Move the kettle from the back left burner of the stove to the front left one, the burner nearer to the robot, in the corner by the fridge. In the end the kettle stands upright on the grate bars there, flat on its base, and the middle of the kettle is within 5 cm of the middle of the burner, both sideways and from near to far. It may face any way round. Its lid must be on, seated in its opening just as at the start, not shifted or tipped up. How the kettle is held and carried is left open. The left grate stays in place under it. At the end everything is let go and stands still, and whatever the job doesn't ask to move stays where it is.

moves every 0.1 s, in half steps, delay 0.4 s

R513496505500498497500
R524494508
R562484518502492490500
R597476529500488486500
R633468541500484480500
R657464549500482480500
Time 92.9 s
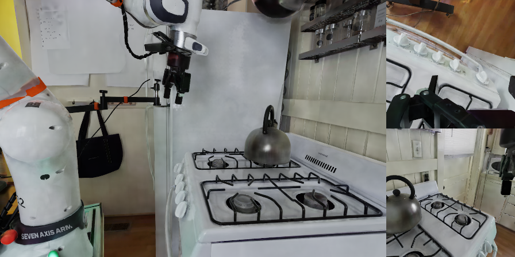C511 R481514418482598511447481583089e400445337

R673466553499480479500
R677470555499478479500
R681472556499478479500
R680474558499478479500
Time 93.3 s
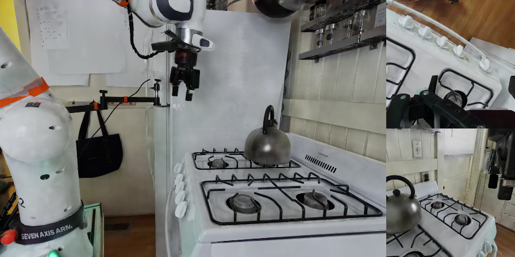C511 R492511421490599512442484580089e404443339

R681476556499478479500
R681478556499478476500
R683482558499478476500
R683484558499478476500
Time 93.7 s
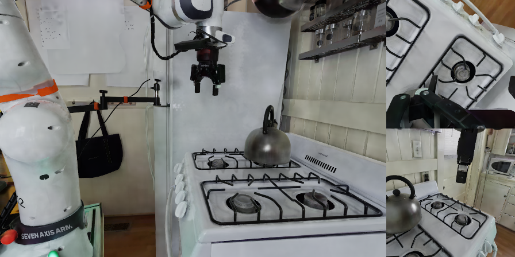C511 R514507428500599512433491574089e418441348

R680490558499478476500
R680494558499480476500
R670500553501480477500
R659504550501482477500
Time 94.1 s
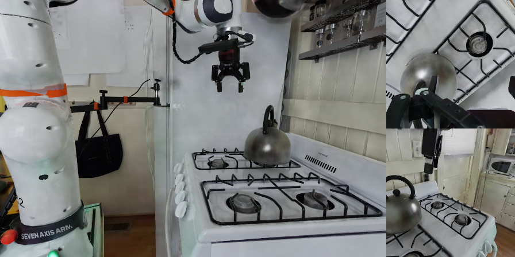C511 R538505436510599513426499567089e433443357

R635506543499484482500
R615506537499486484500
R588502529499488487500
R570498521500492489500
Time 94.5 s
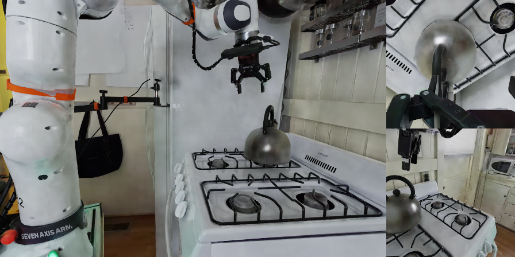C511 R560505443520597515421506560089e447447365

R549494514500494492500
R535490508499496493500
R525488503499496493500
R521488502497496494500
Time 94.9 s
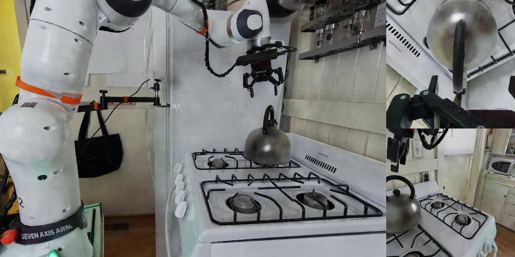C511 R574508447524596517418511556089e456453370

R520490500499496496500
R518492502
R516494502
R511498500
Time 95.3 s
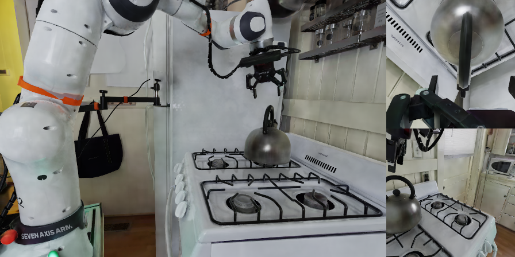C511 R577508448526595517418512555089e459454372

R507500499
hold
hold
hold
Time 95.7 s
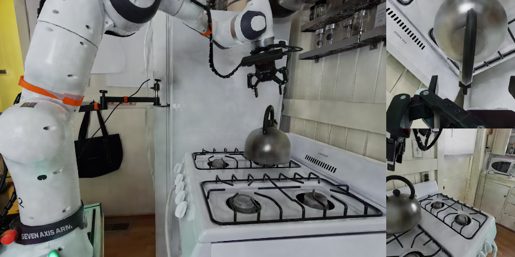C511 R578507449527595517417514554089e460455372

R496498498
R496500498
R496500498
R496500498
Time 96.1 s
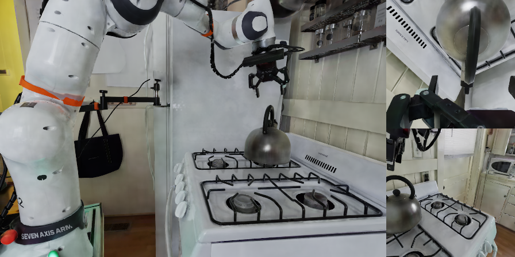C511 R580507449527595517417514554089e461456373

R496500498
R496500498
R496500498
R497510503
R500520508
R507544516500500500487
R512564521500500500487
R515570524501500499477
R518568524502500496486
R514552520502500496474
R510536516502502496484
R504518513502502496460
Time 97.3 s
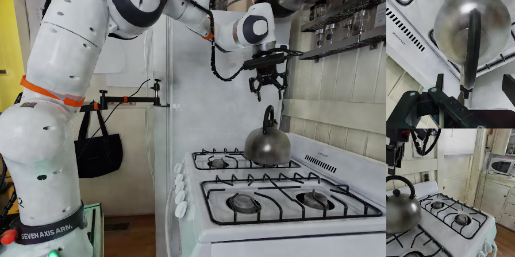C511 R580512449526595517417513554075e462456373

R503508511503502494460
R501504510503502494460
R500504508504502496464
R498504507503502497474
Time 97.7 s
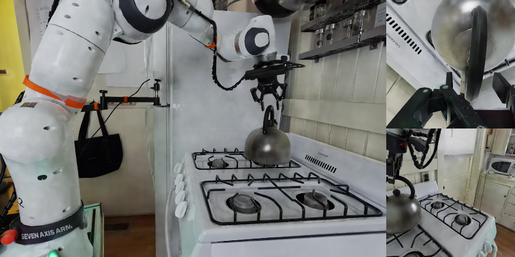C511 R582520451525595516416513553046e464459375

R498504507503502497482
R498504507503502497482
R497504506503502497482
R496504504
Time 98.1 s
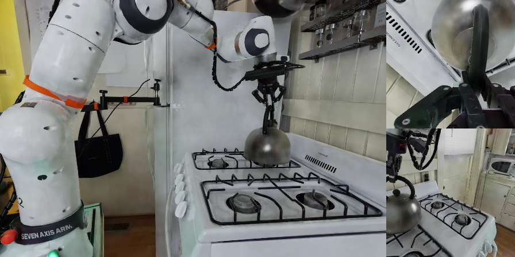C511 R582520452526595516416514553018e464459375

R493504501
R493504501
R494504500
R494490500
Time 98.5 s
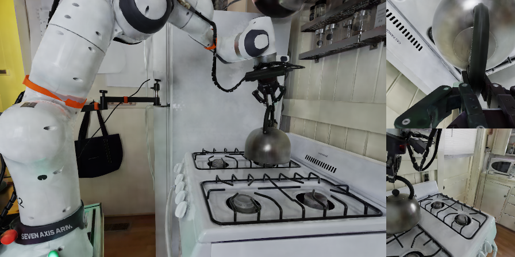C511 R583520452528594518417514553018e464459375

R494476500
R487448501
R480422502
R484422501
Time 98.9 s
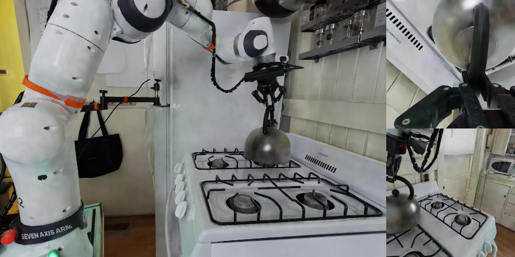C511 R583520453528594518417515554018e463458375

R493424498
R504436496
R510446493
R511452495
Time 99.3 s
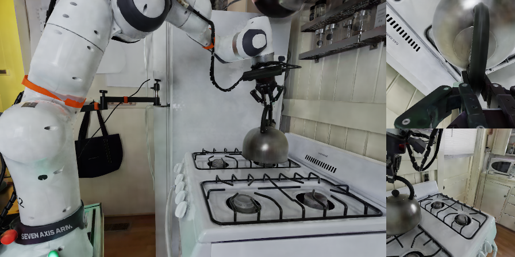C511 R580518453526595517417513554018e463458375

R511454495
R513456496
R513464496
R511476497
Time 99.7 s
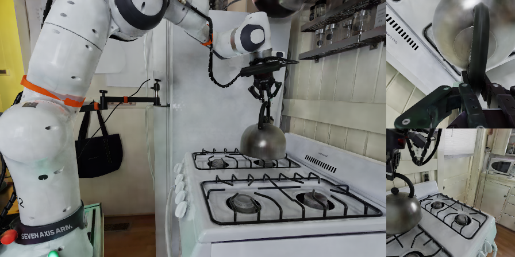C511 R579516454526595517417513554018e462457374

R507490499
R506502500
R503506503
R503508503
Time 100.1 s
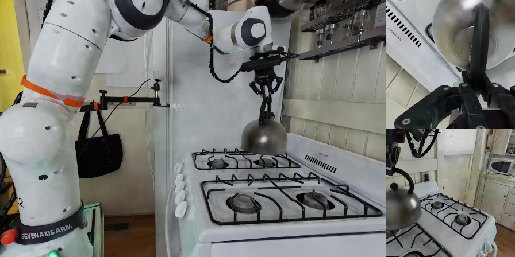C511 R580511453527595517417514555018e462457374

R503506503
R501504501
hold
hold
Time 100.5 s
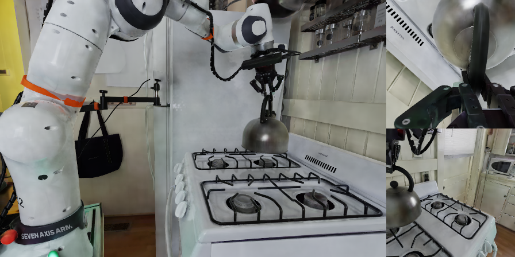C511 R580509453527595517418514555018e462457374

hold
hold
hold
R490496504
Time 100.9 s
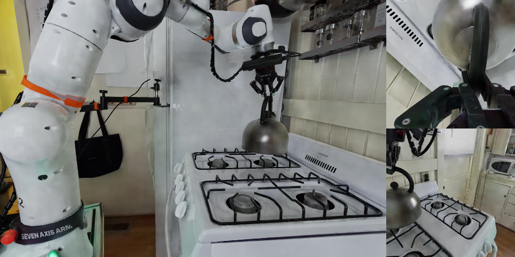C511 R580510453527595517417514554018e462457374

R477496508
R449494513
R420492518
R415492515
R398494512
R392496506
R385500504499506499490
R404502498499506499490
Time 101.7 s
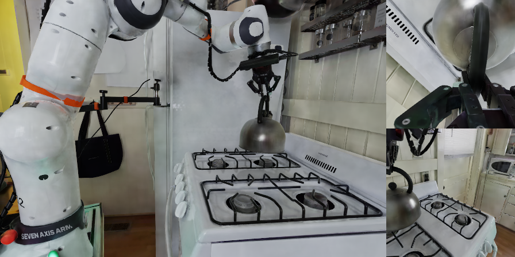C511 R575509456527595518416514552018e459455374

R402504496499506499490
R401506498500506500490
R394508499501506499490
R411508497501506499490
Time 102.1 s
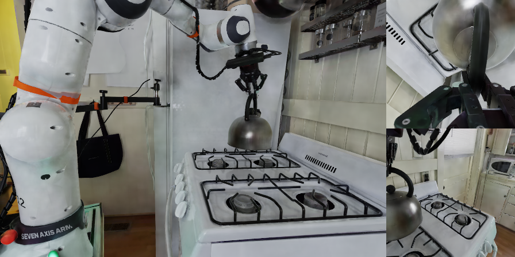C511 R564508460526595518415514552018e453451372

R407512498500506497490
R404516498500508497490
R404520498500508497490
R424516495500506497490
